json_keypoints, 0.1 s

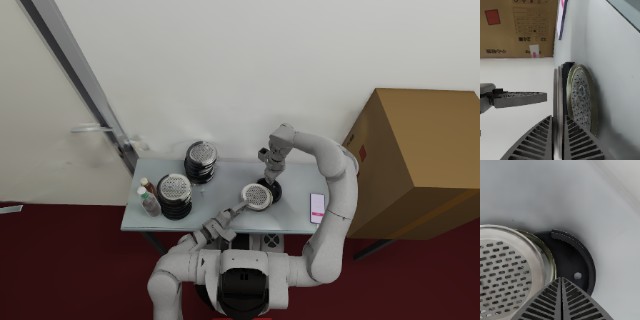R 479 -135 77, 0 0 -100, 71 -71 0, 0. L 364 -17 63, 69 -71 -17, -11 13 -99, 12. Camera -152 25 1295, 53 0 -85, 4 -100 3
{"right": {"points": [479.6, -134.7, 197.1, 472.0, -127.8, 77.1, 486.2, -142.0, 77.1]}, "left": {"points": [281.9, 67.7, 83.5, 362.6, -15.0, 47.6, 366.2, -19.0, 78.9]}}

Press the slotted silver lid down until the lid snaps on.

{"right": {"points": [477.8, -132.0, 200.2, 470.9, -125.9, 80.2, 485.3, -139.8, 80.3]}, "left": {"points": [278.2, 71.4, 86.6, 359.6, -12.3, 57.2, 361.7, -14.8, 77.0]}}
